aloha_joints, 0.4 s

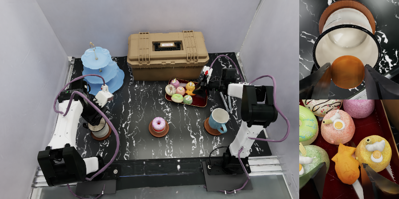R joints -4 109 58 2 -60 -43, 418 -214 69, 41 83 -38, 89 -45 -1, 41. L joints 6 73 61 -67 14 49, 219 309 142, 22 -22 -95, -71 -71 0, 39. Camera -163 50 934, 52 0 -86, -4 -100 -2
[0.106, 1.273, 1.067, -1.177, 0.251, 0.862, 0.43, -0.078, 1.906, 1.009, 0.043, -1.041, -0.747, 0.46]

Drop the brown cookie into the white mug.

[0.113, 1.276, 0.996, -1.099, 0.249, 0.868, 0.29, -0.078, 1.906, 1.009, 0.043, -1.041, -0.747, 0.47]
